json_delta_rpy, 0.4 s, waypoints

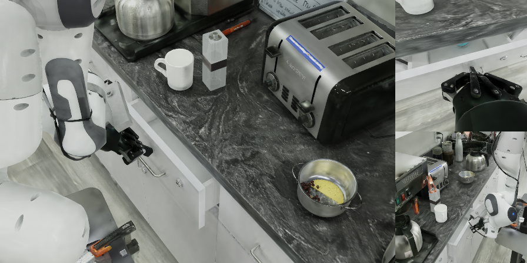R 326 320 -86, 69 -10 -72, -16 -99 -1, 0. Camera 79 -459 888, 30 60 -74, 89 -45 0

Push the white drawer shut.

{"arm": {"position": {"x": 55.5, "y": 14.3, "z": -3.4}, "rotation": {"roll": -0.8, "pitch": -1.7, "yaw": 0.8}, "grip": 0.01}}
